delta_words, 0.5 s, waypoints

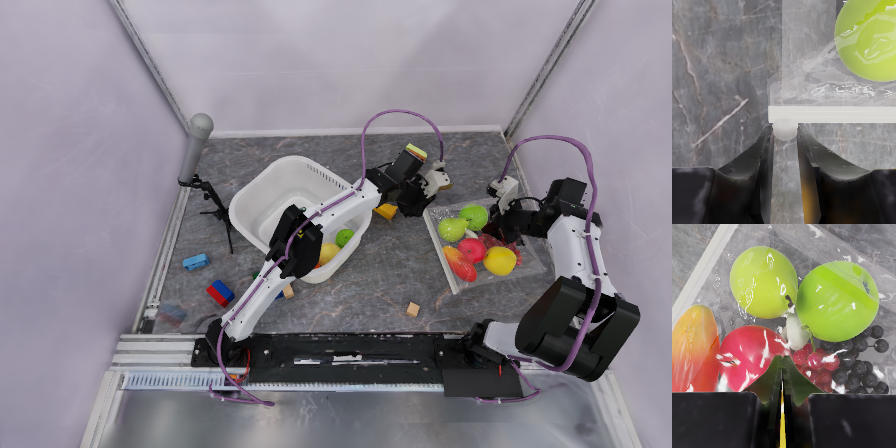R 365 727 397, -47 69 55, 75 -2 67, 0. L 219 791 494, 71 69 14, 21 -2 -98, 16. Camera 853, -3 87 50, 100 3 0

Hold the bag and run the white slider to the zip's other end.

R left 2 down 10 near 6 tipnear 2 tipleft 1 L right 13 near 67 tipaway 1 close 16
